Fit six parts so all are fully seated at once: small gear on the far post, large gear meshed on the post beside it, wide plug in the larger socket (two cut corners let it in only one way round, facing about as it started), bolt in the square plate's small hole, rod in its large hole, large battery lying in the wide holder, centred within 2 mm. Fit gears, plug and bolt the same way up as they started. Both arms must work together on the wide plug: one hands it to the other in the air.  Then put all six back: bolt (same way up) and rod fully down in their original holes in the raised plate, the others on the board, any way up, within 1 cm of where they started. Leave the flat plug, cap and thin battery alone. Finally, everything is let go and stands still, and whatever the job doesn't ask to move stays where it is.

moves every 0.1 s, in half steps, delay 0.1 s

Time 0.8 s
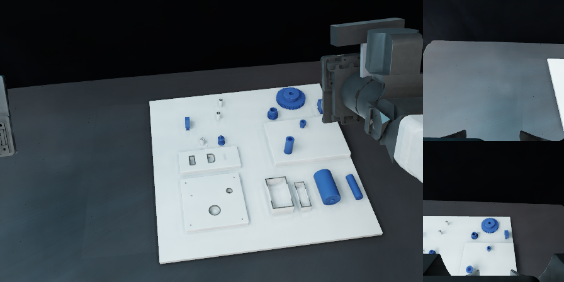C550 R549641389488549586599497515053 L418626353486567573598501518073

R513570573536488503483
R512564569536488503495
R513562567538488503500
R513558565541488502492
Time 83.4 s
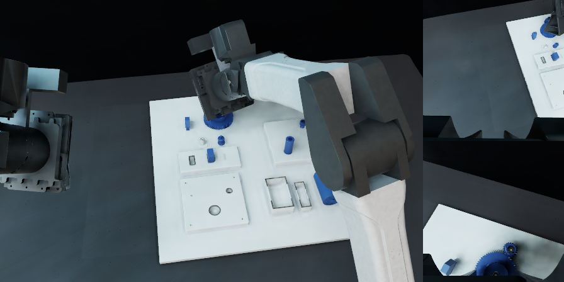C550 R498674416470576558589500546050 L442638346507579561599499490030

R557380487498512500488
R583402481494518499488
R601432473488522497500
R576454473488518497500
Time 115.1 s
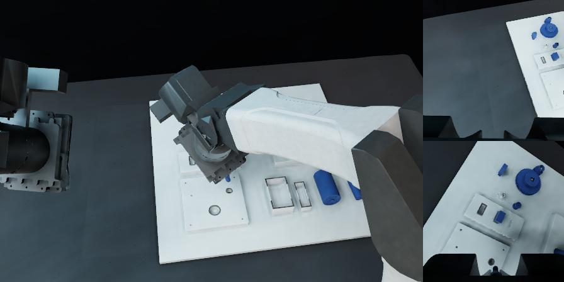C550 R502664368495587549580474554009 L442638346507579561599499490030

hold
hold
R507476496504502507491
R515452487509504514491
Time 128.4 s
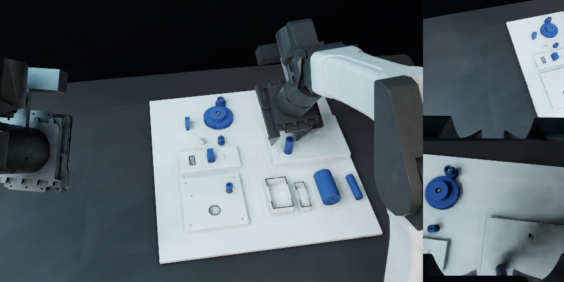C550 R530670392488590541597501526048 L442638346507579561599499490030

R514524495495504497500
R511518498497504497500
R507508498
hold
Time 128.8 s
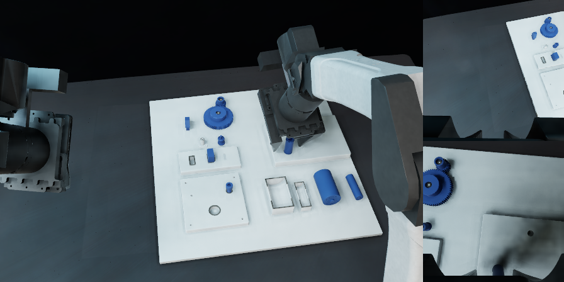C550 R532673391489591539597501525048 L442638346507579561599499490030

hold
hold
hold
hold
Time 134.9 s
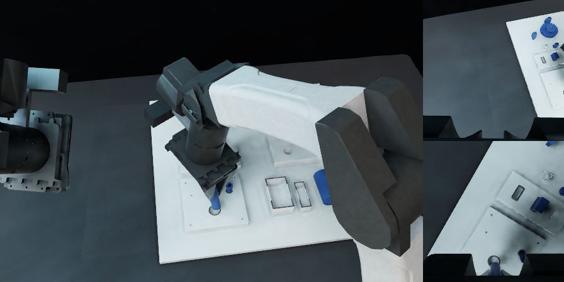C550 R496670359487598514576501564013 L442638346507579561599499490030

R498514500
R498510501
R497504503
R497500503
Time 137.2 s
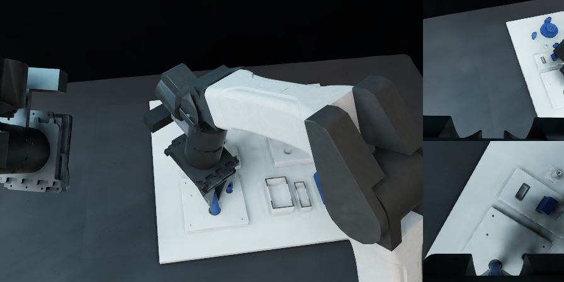C550 R496672359488598512576501565013 L442638346507579561599499490030

R495502505
R497498503
R497498503
R497498503
R497498503
R497498503
R497498503
R497498503
R497498503
R497498503
R497498503
R497498503
R497498503
R497498503
R498498501505500503490
R498498501507500506490
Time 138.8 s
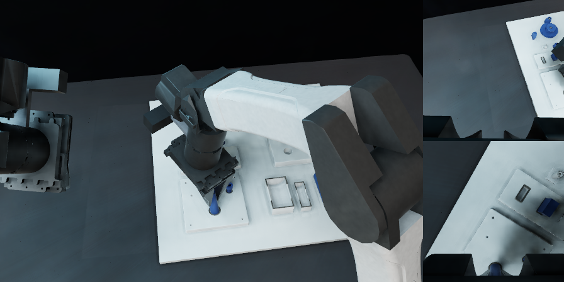C550 R496673360488598513576501565013 L442638346507579561599499490030

R502498500516500512490
R504498499521500517490
R504498499524502520490
R504496499522502520490
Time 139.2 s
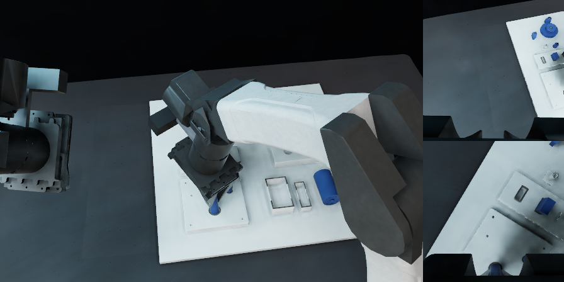C550 R496673359481596521576501565013 L442638346507579561599499490030

R502498499517500514490
R500498500512500509490
R498498500505500505490
hold
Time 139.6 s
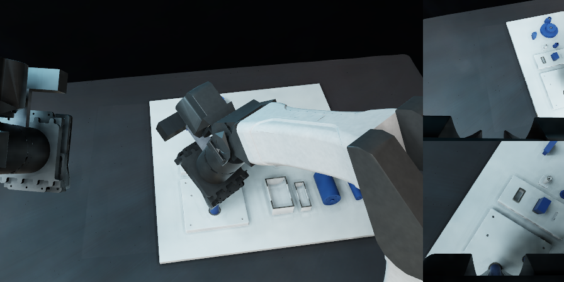C550 R496674359474592530576501565013 L442638346507579561599499490030

hold
hold
R500498500500500500521
R500498500500500500521
R500498500500500500519
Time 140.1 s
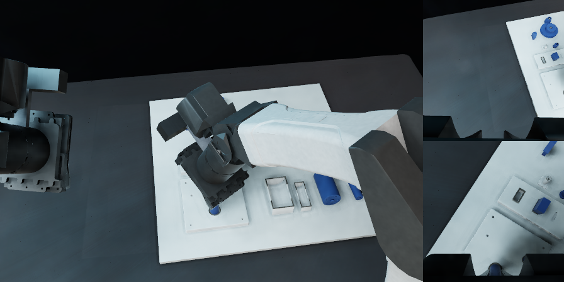C550 R495673360472591532576501565035 L442638346507579561599499490030

R506500493
R511502488495500495500
R511502488495500495500
R505460495500500500500
R500418500505500503500
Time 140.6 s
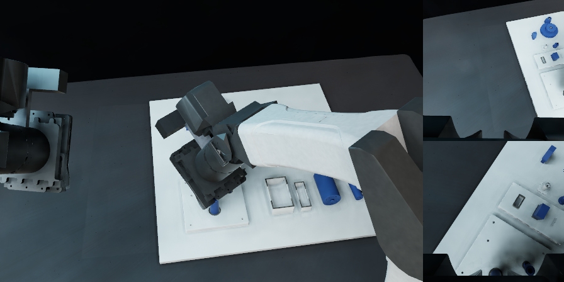C550 R495673360471590532576501565034 L442638346507579561599499490030

R504392501505504503500
R502376507505506505500
R517404506501520504500
R538444497492534500500
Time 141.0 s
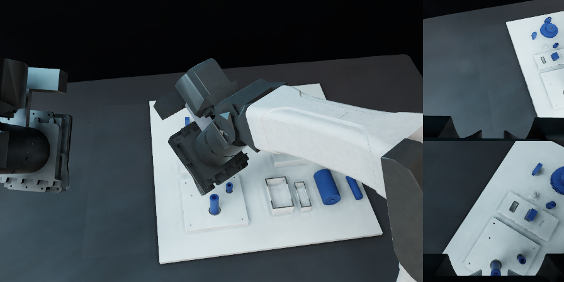C550 R494660361469589535577502564034 L442638346507579561599499490030

R555480493484546498500
R560490498484552496500
R557486503488554499500
R554484507492554498500
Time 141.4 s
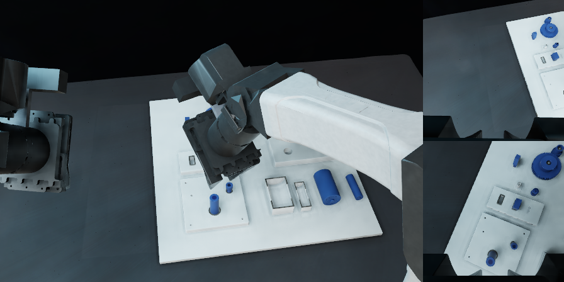C550 R500658360474591533587508548034 L442638346507579561599499490030

R555482509492556498522
R555484509492556498522
R557486510492558498527
R557484510494556499512
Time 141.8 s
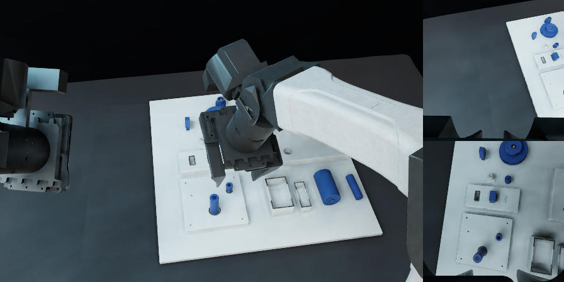C550 R507658360481593532597511524061 L442638346507579561599499490030

R555494509491556496511
R556504507487556493500
R556504507487556493500
R555502509487556493500
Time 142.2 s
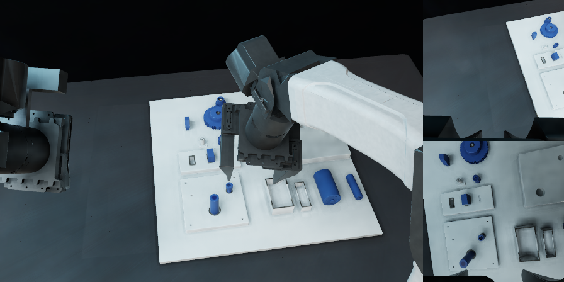C550 R514659360489595530599513497072 L442638346507579561599499490030

R555500511489556493500
R553498511489556493500
R552496513491556494500
R550494514491556496500
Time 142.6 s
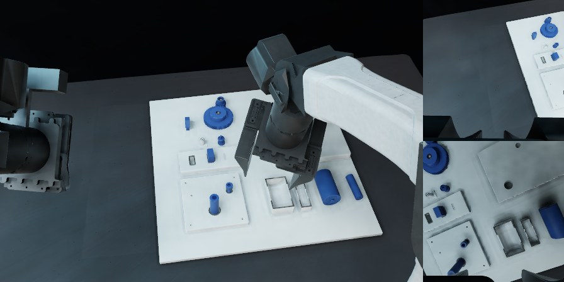C550 R521659360496596526595512470072 L442638346507579561599499490030

R552496515491556496500
R552496517489556495500
R552498515489554493500
R550498514487554493500
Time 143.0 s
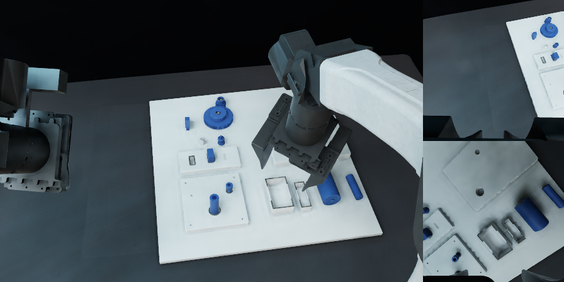C550 R527659361501598522583511446072 L442638346507579561599499490030

R551498510487554493500
R553496511487554495500
R553498511489554495500
R553498511489554495500
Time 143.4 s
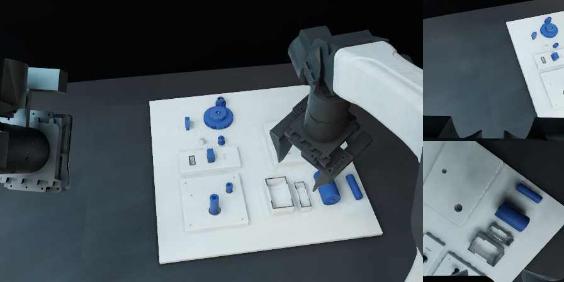C550 R534658362506599515563508423072 L442638346507579561599499490030

R551498510487554495500
R551498510487554495500
R551498510487554495500
R551498508487554495500
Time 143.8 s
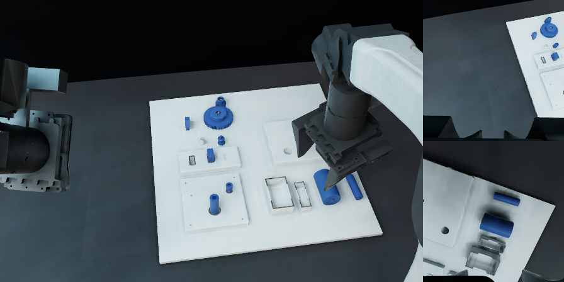C550 R540658362507599508544504410072 L442638346507579561599499490030

R546508521491548496500
R539516534495542495500
R529518534499530496500
R518522529499518496500
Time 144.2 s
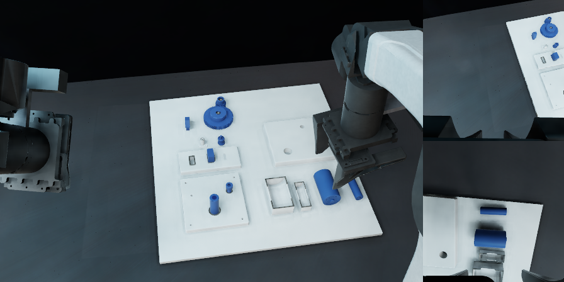C550 R545660364508600501520500402072 L442638346507579561599499490030

R512522528501510494500
R509526529501506494500
R509522529501504494500
R511522523501502494500
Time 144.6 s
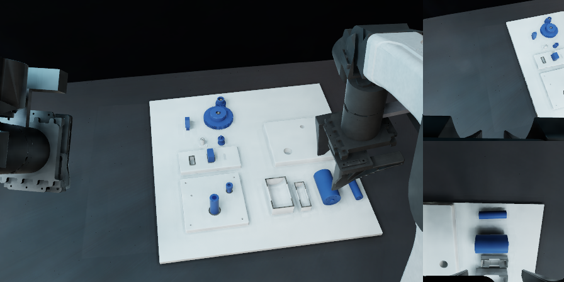C550 R545662366508600500517499401072 L442638346507579561599499490030

R510522519503502495500
R510522517503500495500
R510526509499500494500
R512526501495500495500
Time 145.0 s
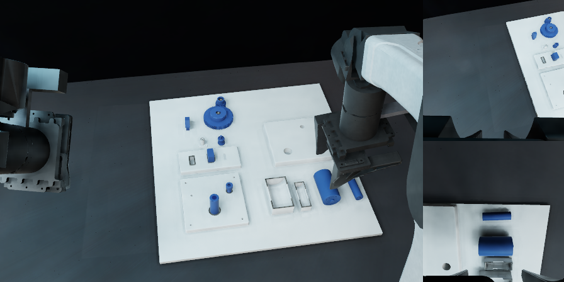C550 R545664367508600502516500401072 L442638346507579561599499490030

R513526499495500495500
R512524501497500495500
R512524503497500495500
R511520505498500493500
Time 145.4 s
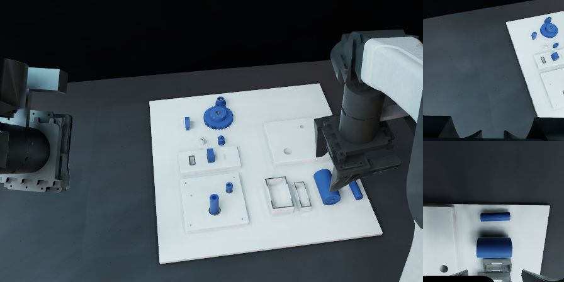C550 R545665366508600501516499401072 L442638346507579561599499490030

R511516507498500493500
R511516507497500495500
R511516505497500495500
R511514505
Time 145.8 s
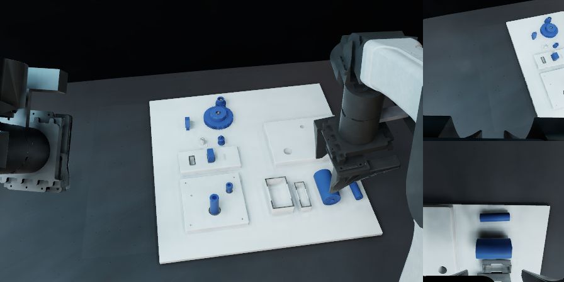C550 R545666366508600500516499401072 L442638346507579561599499490030

R511508507
R507502504
R505500503
hold
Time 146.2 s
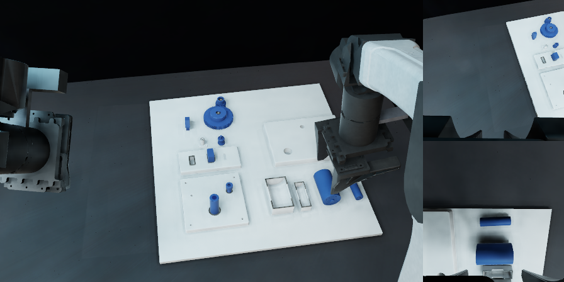C550 R547667367510599499516498401072 L442638346507579561599499490030

hold
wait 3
R502508500502500499500
R504516501
R506522499503502497500
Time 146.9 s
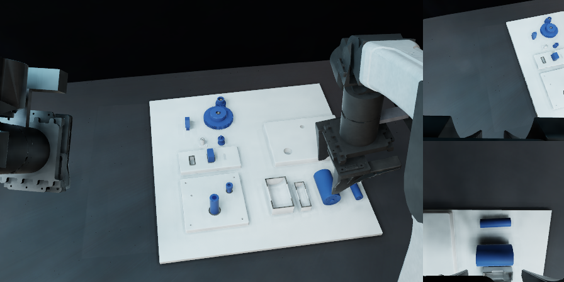C550 R547667367511599500516498401072 L442638346507579561599499490030

R505526495
R506528493501502496500
R505526495
R506524493
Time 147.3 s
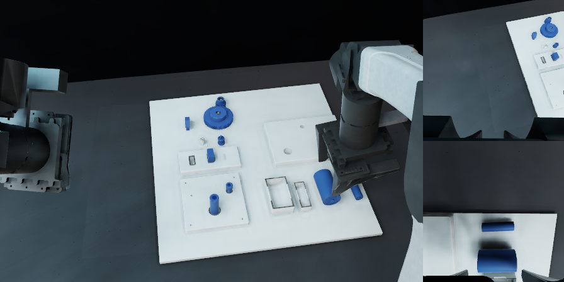C550 R548670368512599501516500401072 L442638346507579561599499490030

R503522495
R503518495
R502516492
R502514490
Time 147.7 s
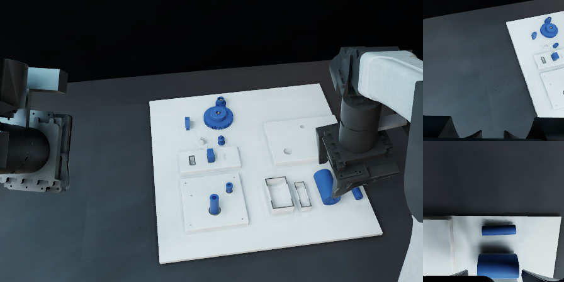C550 R548672368513599503515501401072 L442638346507579561599499490030

R500512490
R501512488
R501512488
R500510490
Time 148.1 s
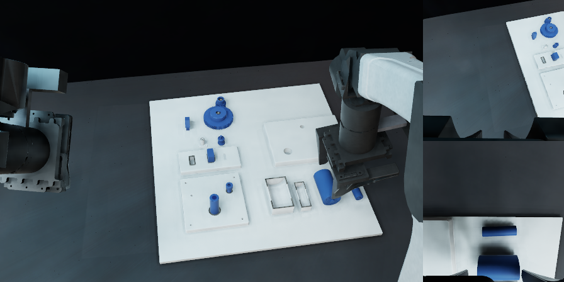C550 R548673368513599502515500401072 L442638346507579561599499490030

R501504496
hold
hold
R500500500500500498470
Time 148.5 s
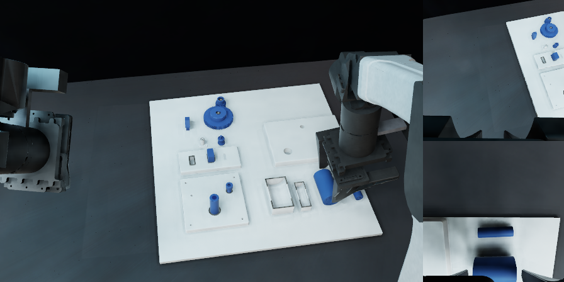C550 R548674367513599501515499401072 L442638346507579561599499490030

R500500500500500498470
R500500500500500498482
R498500500500500500489
R498500500500500500489
